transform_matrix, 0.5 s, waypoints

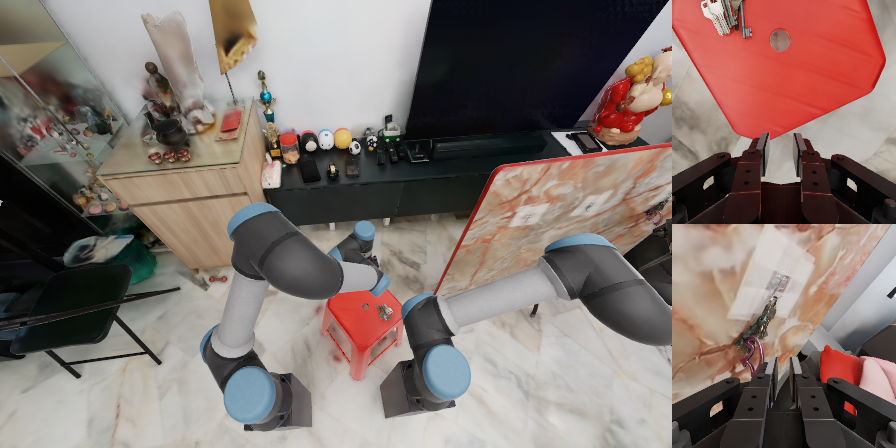R 334 -1140 461, 66 -70 -26, -51 -67 54, 12. L 445 -109 152, 0 0 -100, -6 100 0, 22. Camera -91 23 1173, 62 -4 -79, -9 -100 -3
right matrix: 0.552 -0.508 0.661 0.334 0.226 -0.673 -0.705 -1.140 0.803 0.538 -0.257 0.461; gripper: 0.012
left matrix: -0.998 -0.065 0.001 0.445 -0.065 0.998 -0.001 -0.109 -0.001 -0.001 -1.000 0.152; gripper: 0.022

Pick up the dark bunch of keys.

right matrix: 0.424 -0.604 0.675 0.297 0.104 -0.708 -0.699 -0.958 0.899 0.367 -0.238 0.463
left matrix: -0.998 -0.066 0.000 0.402 -0.066 0.998 0.000 -0.135 0.000 0.000 -1.000 0.118
